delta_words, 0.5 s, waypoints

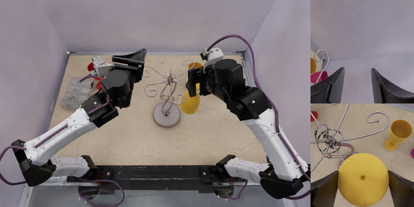R 155 602 436, -36 48 80, 92 5 38, 75. L -49 513 479, 10 0 100, 15 -99 -2, 40. Camera 968, 0 87 49, 100 0 0

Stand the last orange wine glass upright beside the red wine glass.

R left 12 down 3 away 10 tipnear 1 ccw 1 tipright 1 close 14 L right 62 up 26 near 7 tipnear 2 cw 8 tipright 8 open 1
